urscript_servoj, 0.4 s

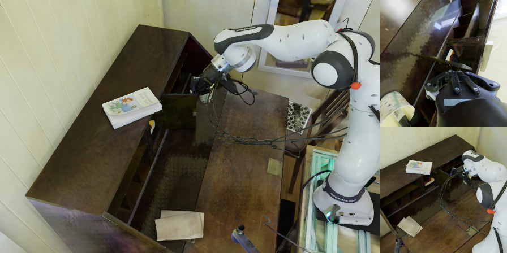R joints -33 20 3 -109 65 128 -23, 655 -205 190, 58 50 -65, 50 41 76, 0. Camera 378 709 1137, 18 -61 -77, -96 -29 0
servoj([-0.5701, 0.3544, 0.0557, -1.9077, 1.1304, 2.2281, -0.4004])
rq_move(254)

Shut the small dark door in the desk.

servoj([-0.5229, 0.2621, 0.1150, -2.0970, 1.3302, 2.3745, -0.5076])
